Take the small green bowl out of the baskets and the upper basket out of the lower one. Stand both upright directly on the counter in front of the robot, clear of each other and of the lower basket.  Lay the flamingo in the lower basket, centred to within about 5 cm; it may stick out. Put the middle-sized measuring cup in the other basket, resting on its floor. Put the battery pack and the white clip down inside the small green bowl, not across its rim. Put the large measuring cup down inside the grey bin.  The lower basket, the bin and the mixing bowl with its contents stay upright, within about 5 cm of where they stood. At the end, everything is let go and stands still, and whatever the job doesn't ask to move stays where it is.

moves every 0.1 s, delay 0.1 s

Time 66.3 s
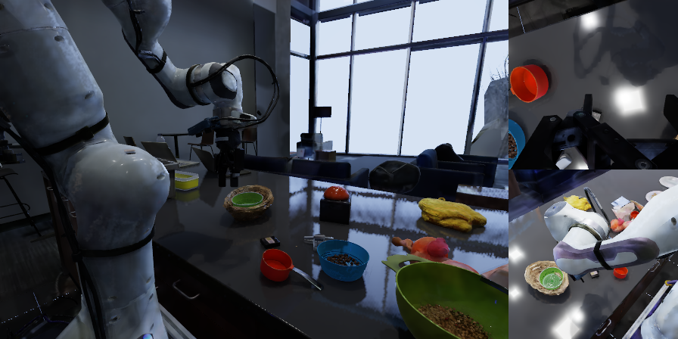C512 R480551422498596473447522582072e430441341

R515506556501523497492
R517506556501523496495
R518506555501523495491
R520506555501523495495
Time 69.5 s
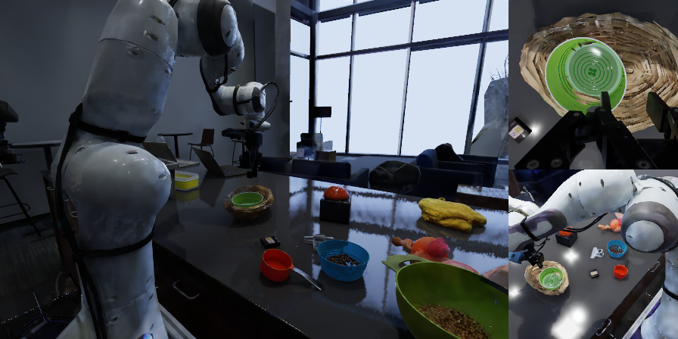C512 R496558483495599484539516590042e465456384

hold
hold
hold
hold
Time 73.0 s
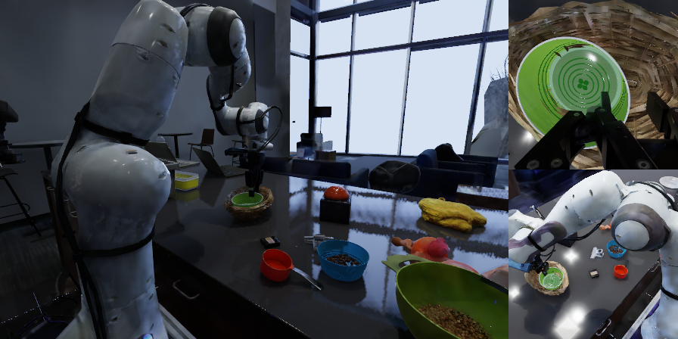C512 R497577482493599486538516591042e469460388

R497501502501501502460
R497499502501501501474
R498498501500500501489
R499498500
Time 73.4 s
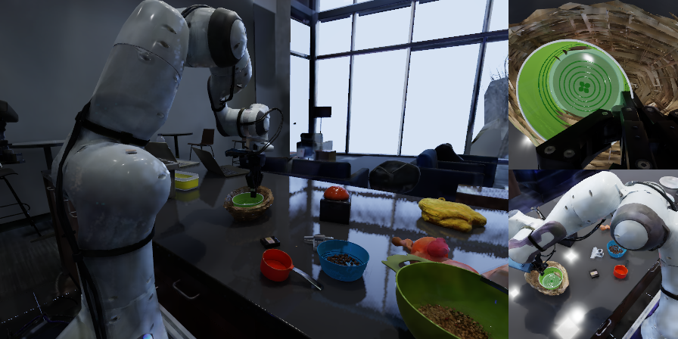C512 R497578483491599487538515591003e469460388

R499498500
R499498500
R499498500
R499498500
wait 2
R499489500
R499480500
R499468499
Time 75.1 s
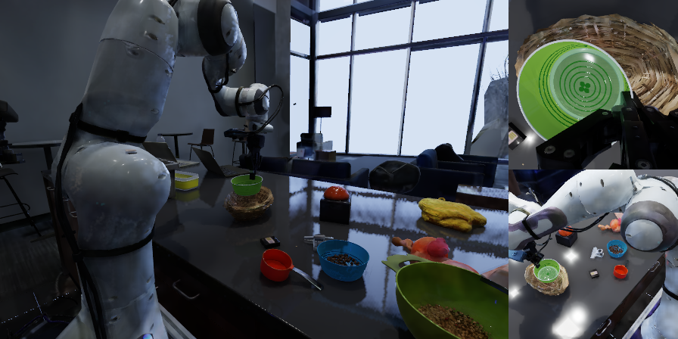C512 R496560484490599488538515591003e465456384

R501496497
R502496497
R502496497
R502496497
R502496498
R501497498
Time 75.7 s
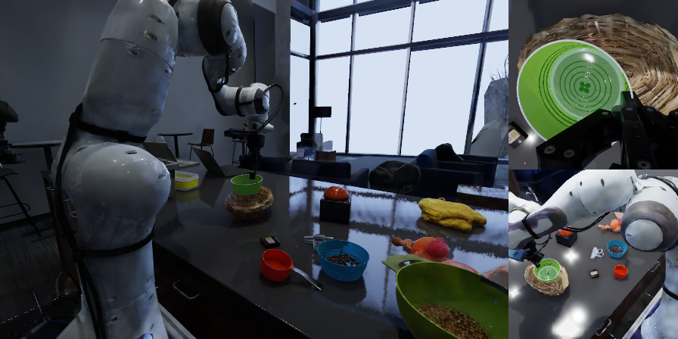C512 R496559483490599487538516591003e465456384

R501498499
hold
hold
hold
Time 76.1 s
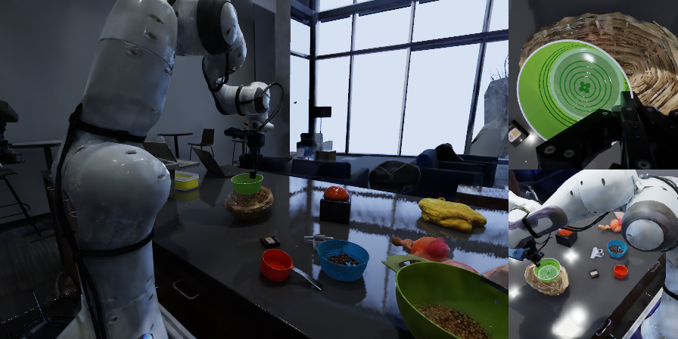C512 R496559483490599487538516591003e465455383

hold
R507497495
R514493491499501500498
R527494484498501500498
R536496479
R542499477498501500498
R544502476497502499498
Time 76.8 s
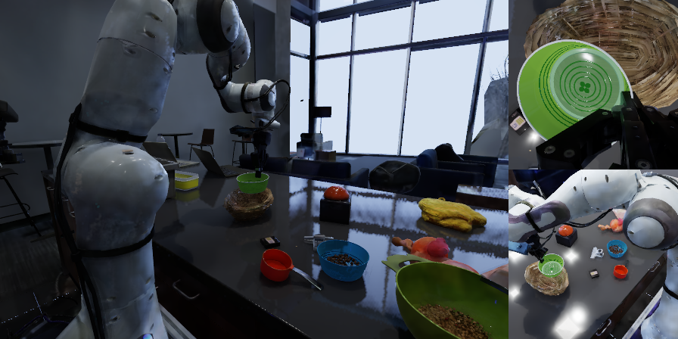C512 R503557478490598486539517591003e467455382

R544504476497502499498
R544506478497501499498
R544510479497501499498
R544514480496500499498
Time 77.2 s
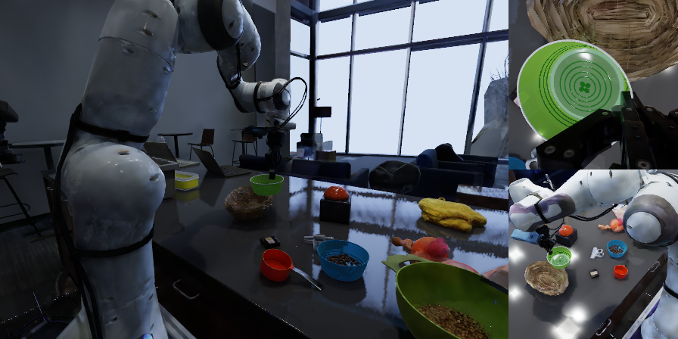C512 R516557470489598484540519589003e469455380

R543523482496500499498
R542531485495500499498
R542537486495500499498
R540542489495500498498
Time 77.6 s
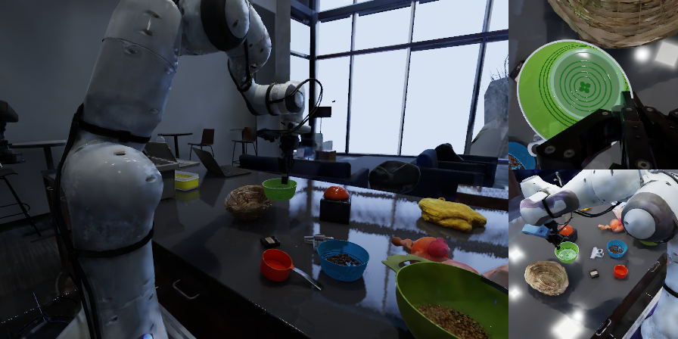C512 R526561463487597482541522588003e473457380

R537544492495500498498
R530535497497500497498
R525534501498499497498
R521532503498499497498
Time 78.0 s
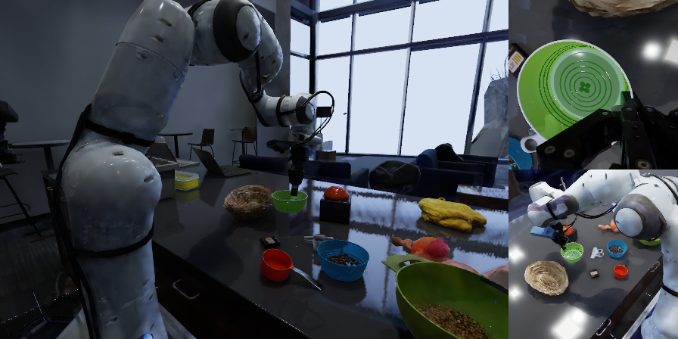C512 R533570459485596478542526587003e478461382

R518528503499499496498
R517527504499499496498
R516526504499499496498
R515524503499498496498
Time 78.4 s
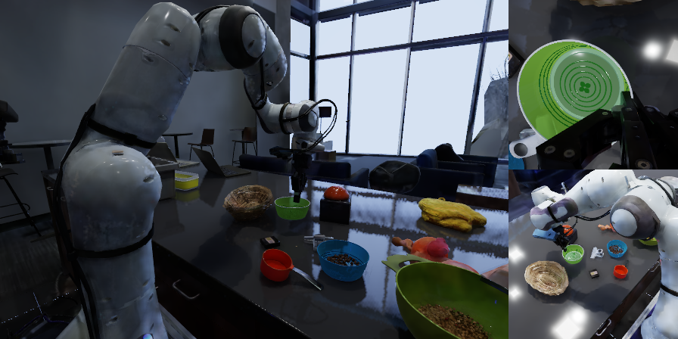C512 R535576458485596478543527586003e480463384

R514523503499498496498
R514521503499498496498
R513521503499498496498
R513521503499499496498
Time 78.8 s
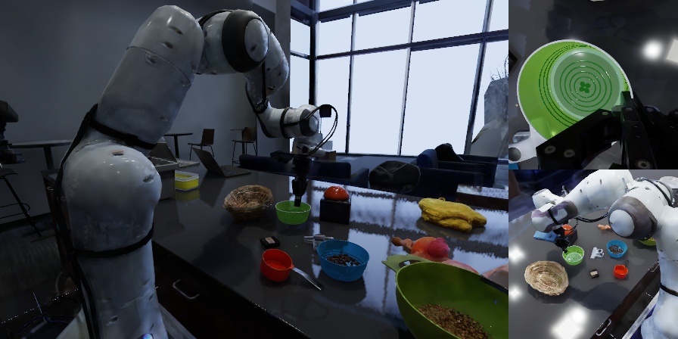C512 R536579458485596478543527586003e481465385

R512521503499499496498
R512518503499498496498
R512515503499498496498
R511513503499498496498
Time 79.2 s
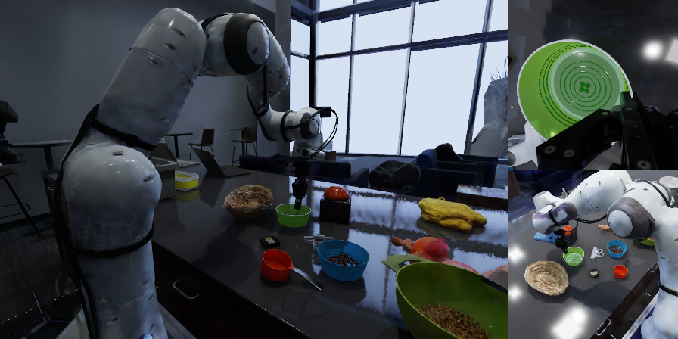C512 R536582458485596478543527586003e482466385

R511512503499498496498
R511511503499498496526
R511511503499498496526
R509511503499499497526
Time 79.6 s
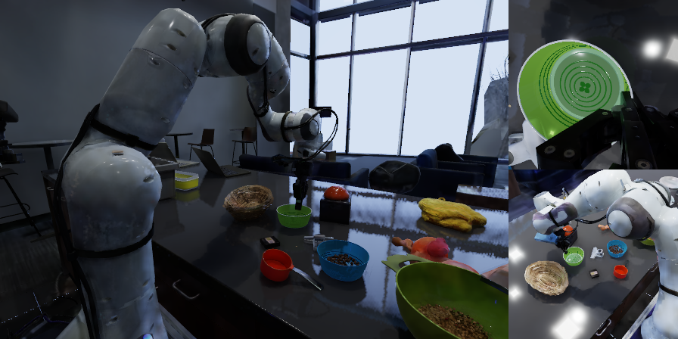C512 R537583458486596478542526587009e482466386

R506508503499500498514
R504505503
R502501503
R500498502
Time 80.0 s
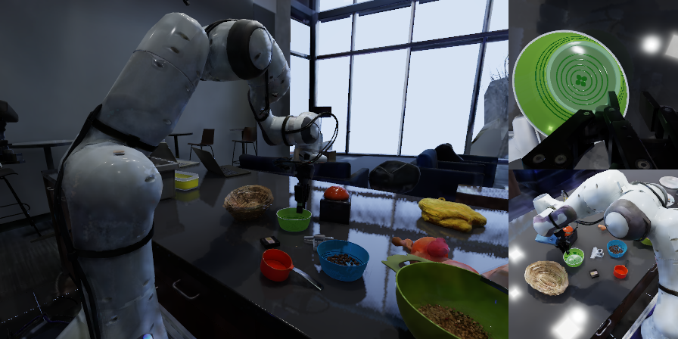C512 R539586459488597477542526587029e483468387

R500497500
R499498498
R499498497
R498499497
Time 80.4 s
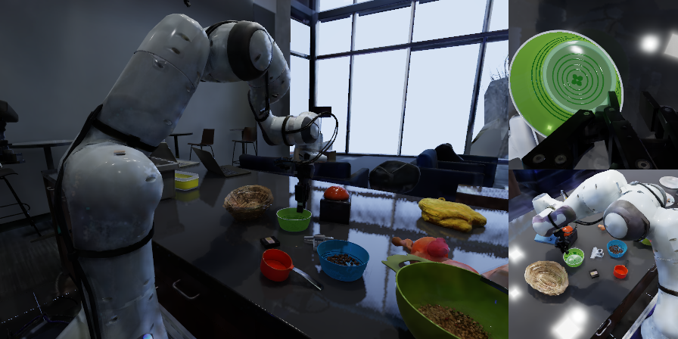C512 R539585460489597477542526587029e483468387

R498499498
R498499498
R498499498
R498499498
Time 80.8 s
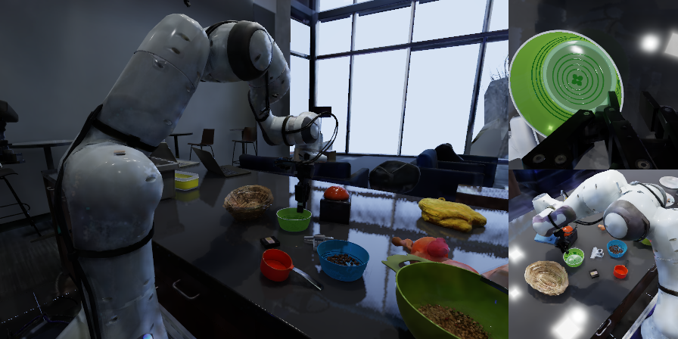C512 R539585460488597477543526587029e483468387

R498499498
R498499498
R498499498
R498499499
R498499499
R499499499
R499499499
R499499499
R499499499
R499499499
R499499499
R499499499
R499499499
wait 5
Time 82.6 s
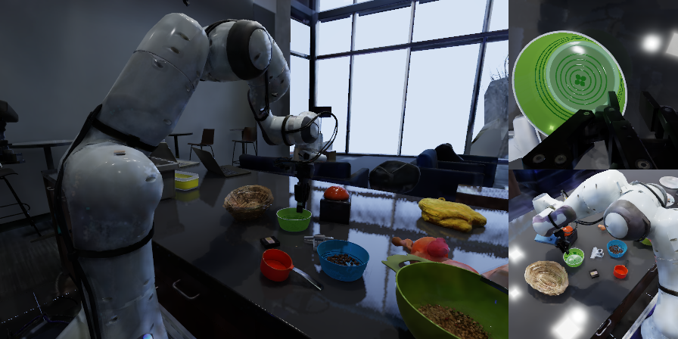C512 R539585459488596476543526587028e483468387

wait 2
R501491503
R502481505
R498471513
R494464521
R485467531500499500500
R477474537
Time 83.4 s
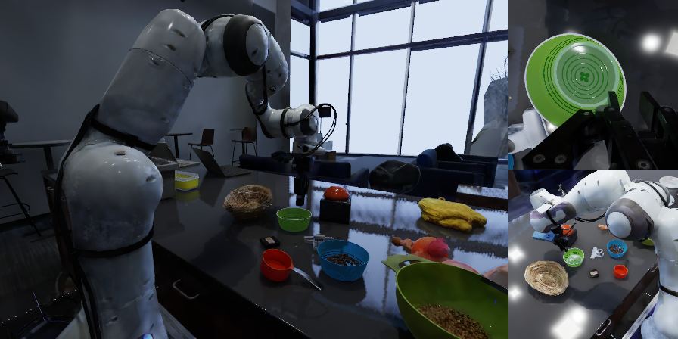C512 R538577461489597476542526587028e481466387

R472481541500499501505
R471485541500499501505
R472486541501499501506
R473487542
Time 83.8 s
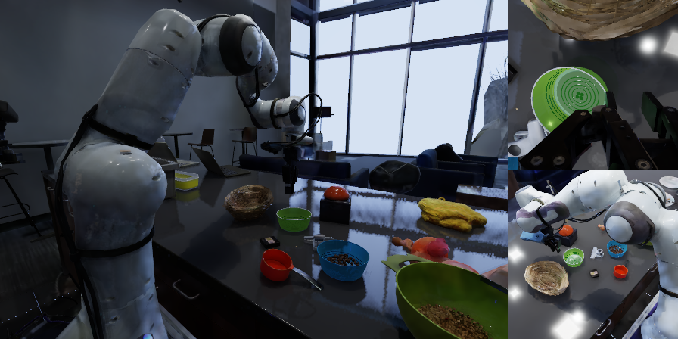C512 R529570470491597476541526588033e477465389

R473488543501499502500
R473489544
R473492545
R472495547500499503500
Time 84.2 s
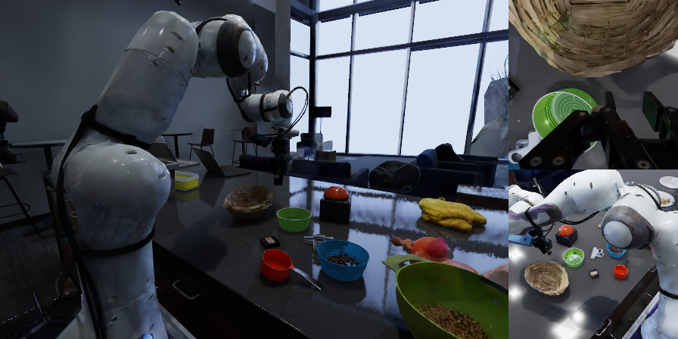C512 R519564480492597476539525588035e474466392

R473498547500499503500
R476500545500500503500
R482502539501500503500
R486504534501500503500
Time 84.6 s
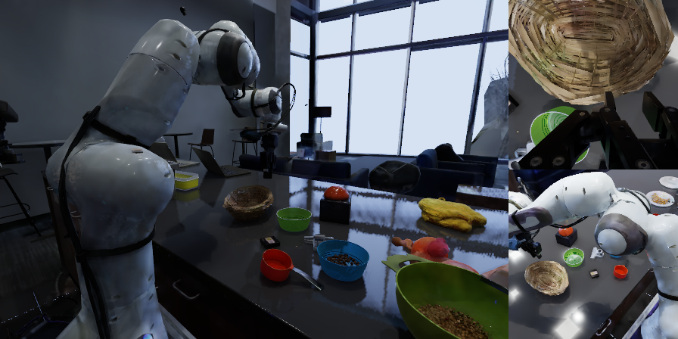C512 R510560489493597475538525589035e472469397

R489504529501500503500
R491504526500501503500
R492504524500501503500
R492505522
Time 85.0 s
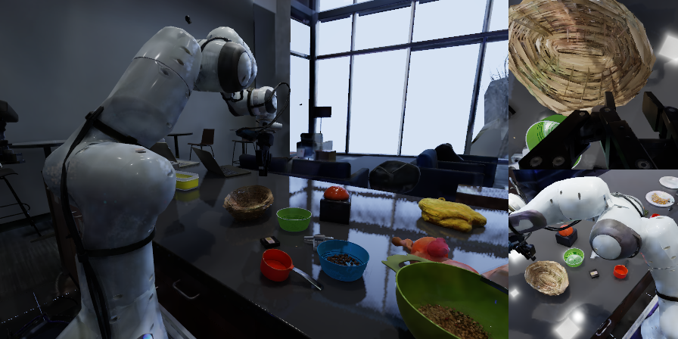C512 R507559494493597476537525589035e471472400

R494507519
R494507518
R494506518
R493505519
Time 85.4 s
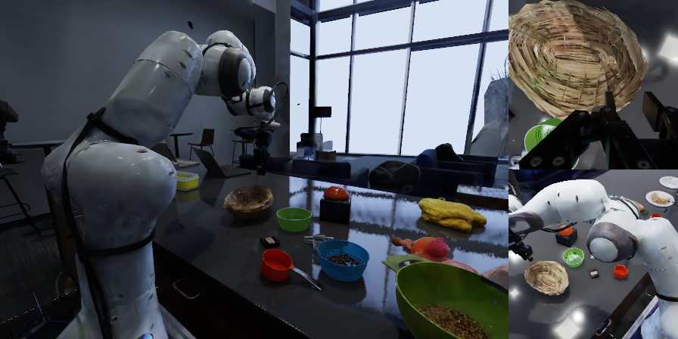C512 R505559497492597475537526589035e471474402

R494506518
R495507516
R497508514
R498508512
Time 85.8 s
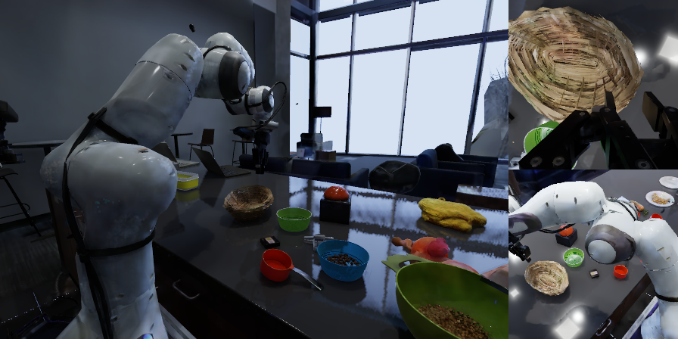C512 R503558499492597476537526589035e470475403

R498507511
R498507511
R499506511
R500503511
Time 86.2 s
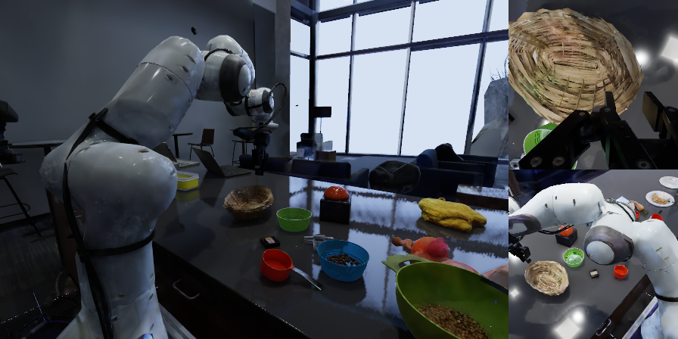C512 R503560499491596474537527589035e471477404

R501498509
R501494506
R500493503
R498494501
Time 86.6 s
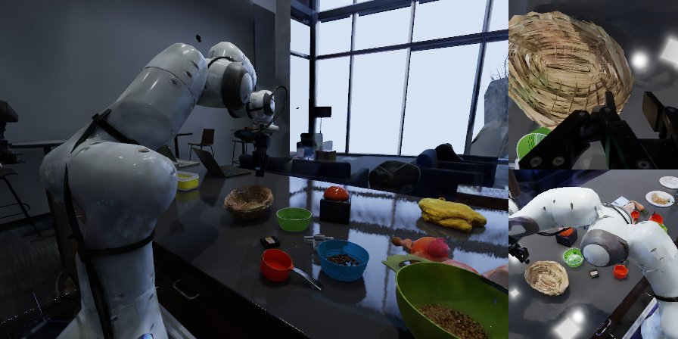C512 R503561501491596475537527589035e471480406

R498497499
R498500498
R499500497
R499500497
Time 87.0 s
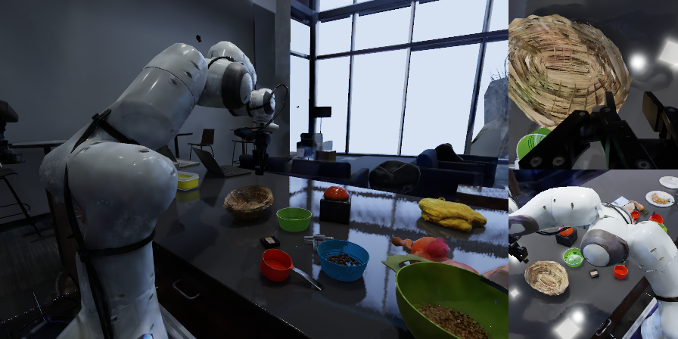C512 R503560502490597476537526589035e471480406

R499500497
R499500497
R499500497
R499500497
R500500497
R500499498
R500498498
R501498499
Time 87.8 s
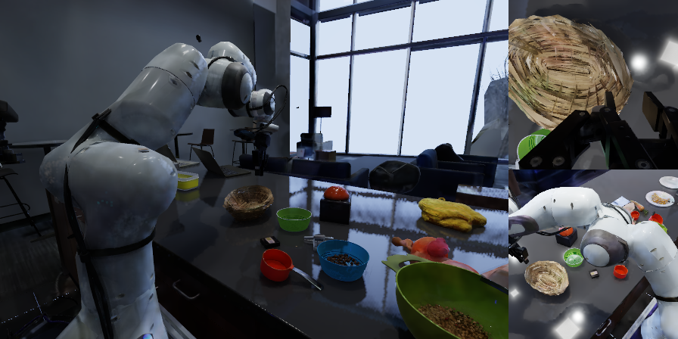C512 R503561502490596476537527589035e471480406

R501498499
hold
hold
hold
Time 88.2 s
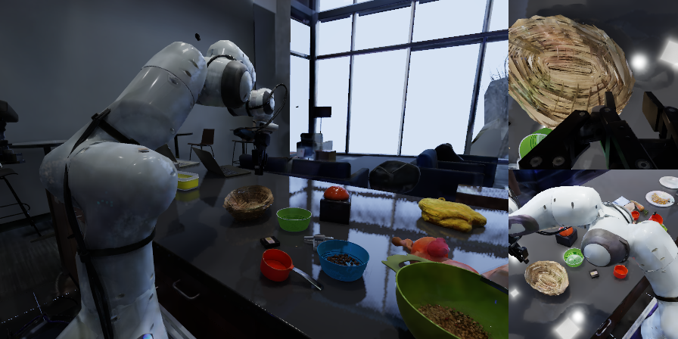C512 R503560501490596475537527589035e471479406

R502502501
R502501501
R502501501
R501501501
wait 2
